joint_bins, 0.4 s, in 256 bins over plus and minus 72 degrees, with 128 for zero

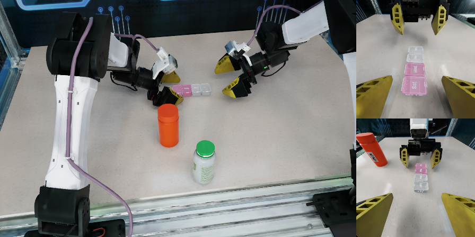R joints 8 129 84 -29 -63 -72, 418 -93 52, 0 90 -44, 100 1 1, 92. L joints -15 136 89 -17 61 60, 430 38 23, -4 -90 -44, -100 3 2, 93. Camera -294 136 620, 71 -9 -70, -14 -99 -1

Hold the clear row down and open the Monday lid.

128 128 128 128 128 128 255 128 129 128 128 128 129 255
